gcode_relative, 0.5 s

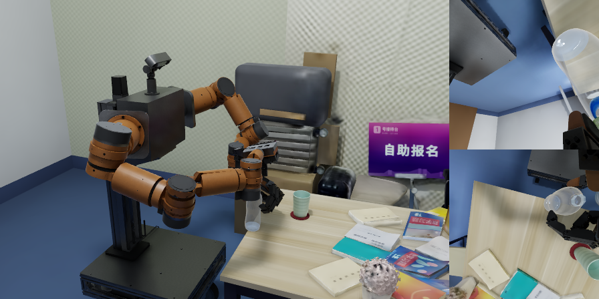R 565 -63 263, 0 0 -100, -46 -89 0, 19, tips -95 -81 142, -94 -109 141, -59 -112 139, -37 -90 43, -19 -109 34. L 556 -70 126, -38 -80 -47, 87 -13 -48, 47, tips -92 65 156, -116 136 141, -88 151 139, -36 90 43, -18 109 35. Base. Head 0 49. Camera 1006 -1564 947, -34 88 -34, 93 36 0

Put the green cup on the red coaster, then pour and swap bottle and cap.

T1 G91 G1 X-5.4 Y-12.1 Z0.4 A0.0 B0.2 C-7.7 S17.8
T2 G91 G1 X4.6 Y9.5 Z14.6 A0.0 B0.0 C0.0 S44.3
